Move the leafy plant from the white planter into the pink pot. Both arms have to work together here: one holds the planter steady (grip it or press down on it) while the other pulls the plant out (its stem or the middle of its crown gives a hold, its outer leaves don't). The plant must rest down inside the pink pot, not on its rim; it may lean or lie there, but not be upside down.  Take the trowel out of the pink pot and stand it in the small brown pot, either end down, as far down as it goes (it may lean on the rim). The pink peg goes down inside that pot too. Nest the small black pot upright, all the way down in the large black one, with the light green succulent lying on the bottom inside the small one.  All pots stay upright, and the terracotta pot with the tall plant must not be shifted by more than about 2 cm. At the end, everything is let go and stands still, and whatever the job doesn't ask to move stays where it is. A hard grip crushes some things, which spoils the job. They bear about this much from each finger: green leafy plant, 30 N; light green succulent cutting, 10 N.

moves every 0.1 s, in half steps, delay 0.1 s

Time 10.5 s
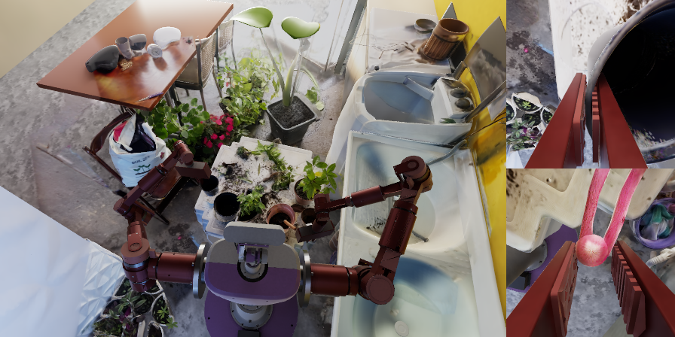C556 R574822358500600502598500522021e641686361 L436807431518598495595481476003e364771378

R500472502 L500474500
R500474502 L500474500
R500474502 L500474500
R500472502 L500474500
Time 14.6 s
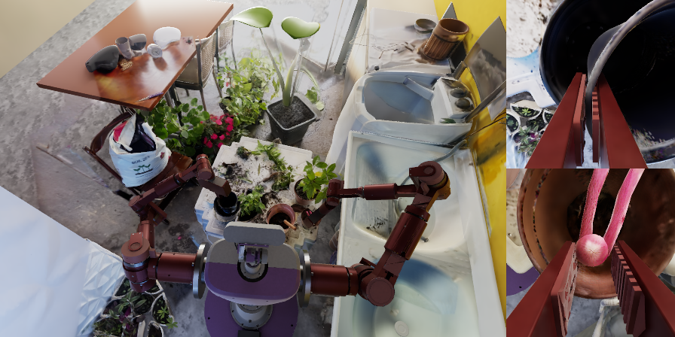C556 R582823384495599516580494559021e649684354 L463811409517598490585481451003e377776382

R500510500 L500516500
R500510500 L500516500
R500514500 L500524500
R502516500 L500528498
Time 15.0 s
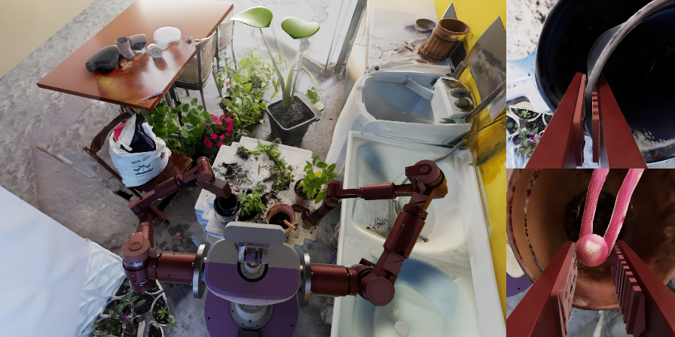C556 R582825384495599516580494559021e648685356 L463815409517598490585481451003e376778380

R502516500 L500528498
R500510500e487498509 L500516500
R500510500e487496509 L500514500
R500512500 L500520500
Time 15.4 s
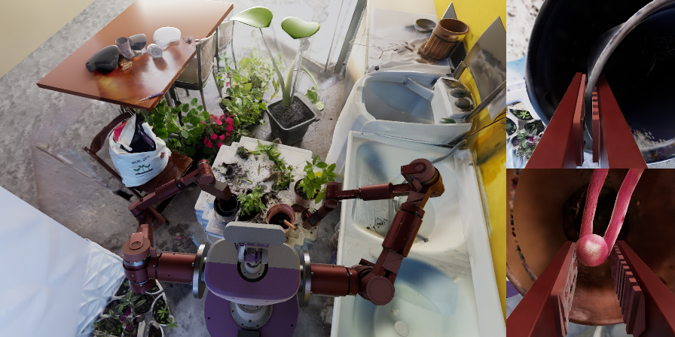C556 R582828384495599515580494559021e647686358 L463820409517598490585480451003e375780378

R500512500 L500520500
R500510500 L500518500
R500508498 L500516500
R500508500 L500514500
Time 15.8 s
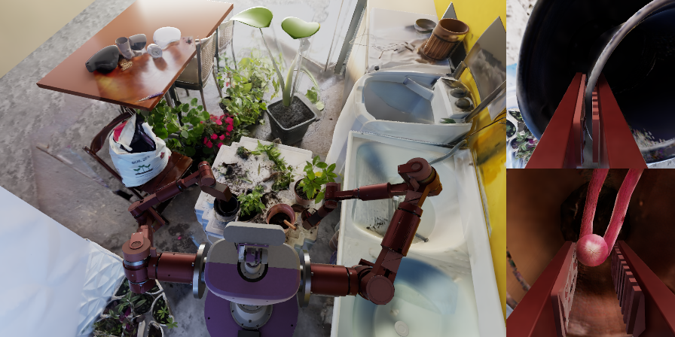C556 R582830384495599516580494559021e646687359 L463823409517598490585480451003e375781377

R500508500 L500510500
R500506500 L500510498
R500506500 L500510500
R498506500e489496507 L500510500
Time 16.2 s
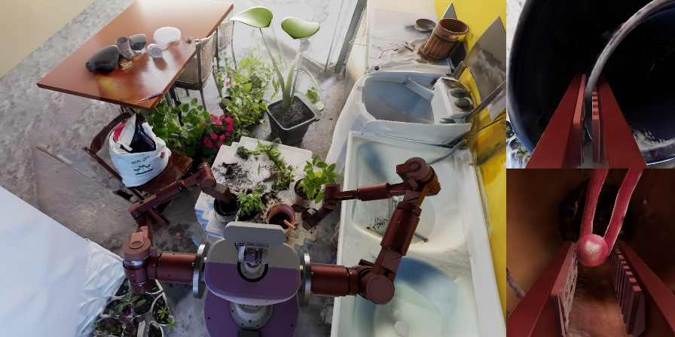C556 R582831384495599515580494559021e645688360 L463825409517598490585480451003e375782377

R500506500e487496507 L500510500
R500504500 L500510500
R500504500 L500508500
R500504500 L500506498
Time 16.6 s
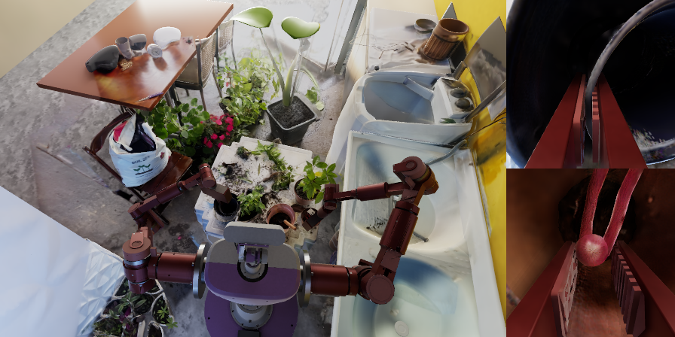C556 R582832384495599515580494559021e644688361 L463827409517598490585480451003e375783376

R500502500 L500506500
R500504500 L500506500
L500504500
R500502500 L500504500
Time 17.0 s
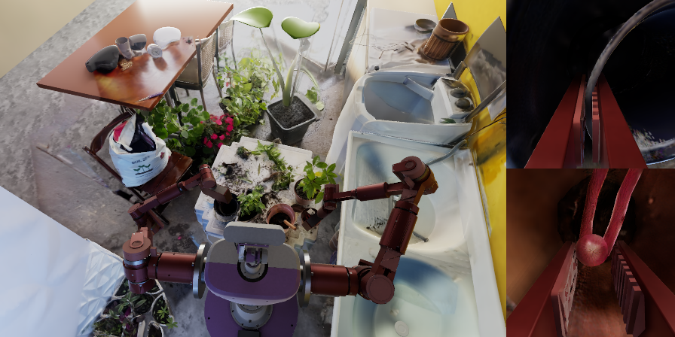C556 R582833384495599515580494559021e644688361 L463828409517598490585480451003e375783375

R500502498 L500504500
R500504500 L500506500
L500506500
R500502500e488494505 L500504500
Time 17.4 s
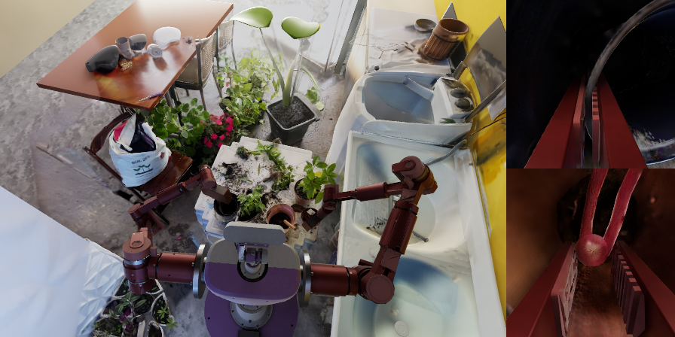C556 R582834384495599515580494560021e643688362 L463829409517598490585480451003e374784375

R500504500e486494505 L500504500
L500506500
R500502500 L500506500
hold
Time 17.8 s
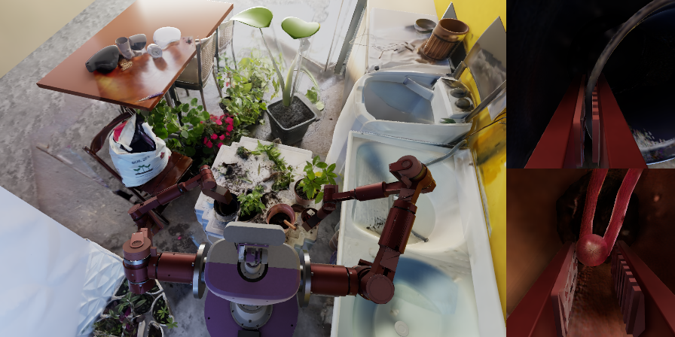C556 R582834384495599515580494560021e642688362 L463830409517598490585480451003e374784375

hold
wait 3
R500500500500500500514 L500502500500500500514
R500500500500500500506 L500500500500500500510
hold
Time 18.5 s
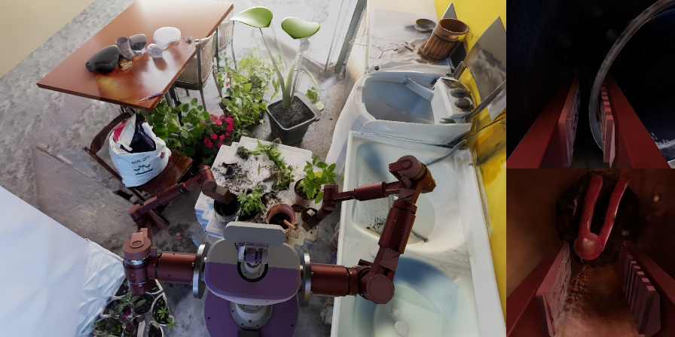C556 R582834384495599515580494559029e642688362 L463831409517598490585480451014e374784375

hold
hold
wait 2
R500490498 L498488500
R500478496 L496478502
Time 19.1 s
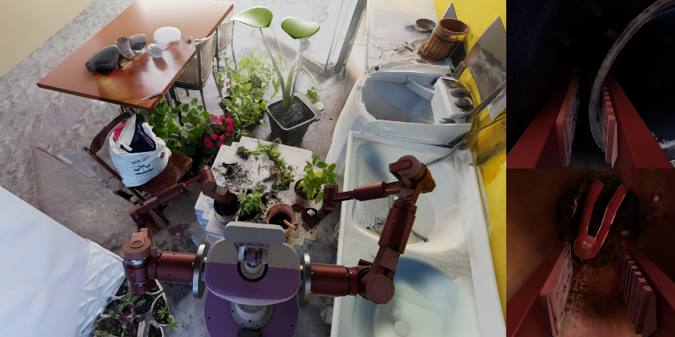C556 R582834384495599515580494559027e642687362 L462830409516598490585481451013e374784375

R502474496 L494474503
R502480498 L496478502
R500480498 L498478502
R500476498 L498474502
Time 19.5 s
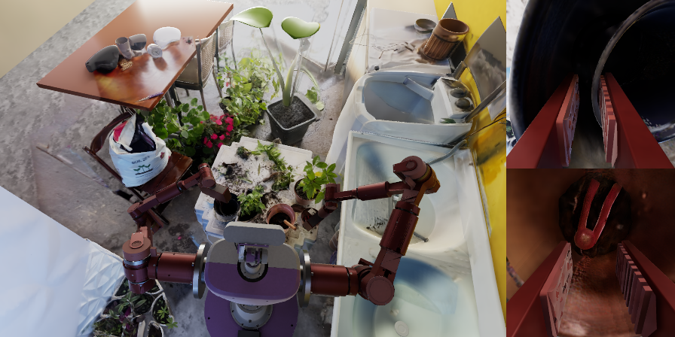C556 R583829382496599515580494559027e643683359 L461825410516598490585481451013e374782377

R500474500 L498472502
R500480500 L498480502
R500480500 L500480500
R500476500e497478486 L500474500
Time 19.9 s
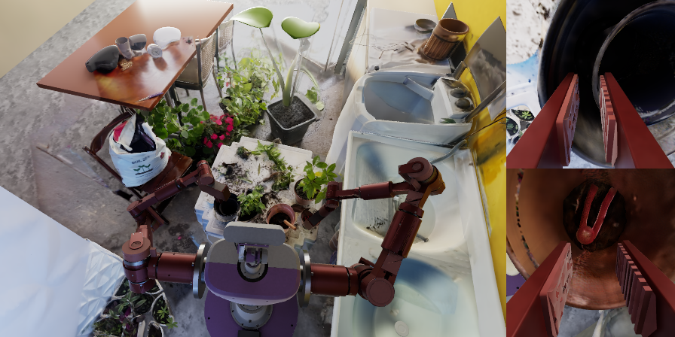C556 R583824382496599515580494559027e644680356 L460821410516598490585481451013e374780378

R500474500e497476484 L502470500
R500480502 L502478500
R500490500 L500492500
R500498500 L500498500
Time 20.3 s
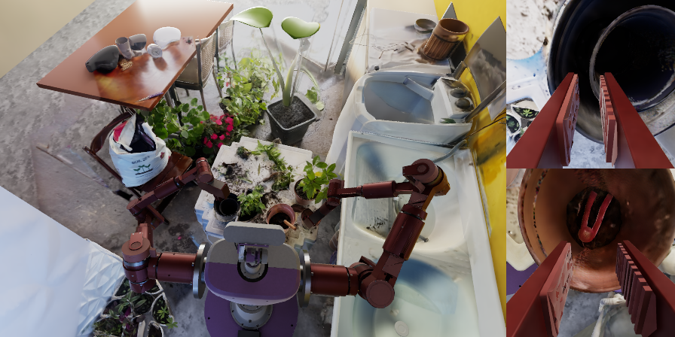C556 R583820382496599515580494559027e644677354 L460817410516598490585481452013e375778379

hold
hold
R500494496500500500513 L501490506500500500540
R497490492500500500513 L501478510500500500540
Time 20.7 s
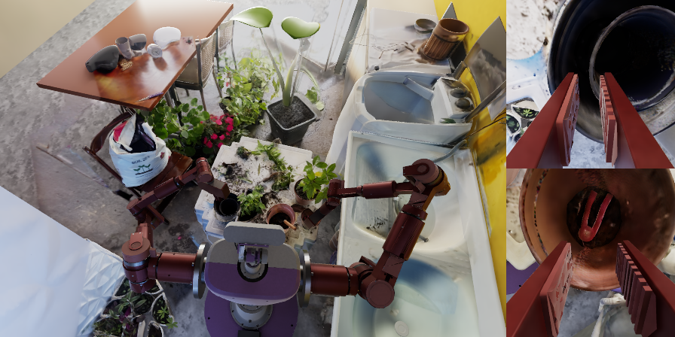C556 R583820382496599515580494559038e644677353 L460815411516598490585481451044e375777380

R497488492 L501474512500500500527
R499492494 L501484508500500500510
R498494496 L501484508
R497492494 L501480510
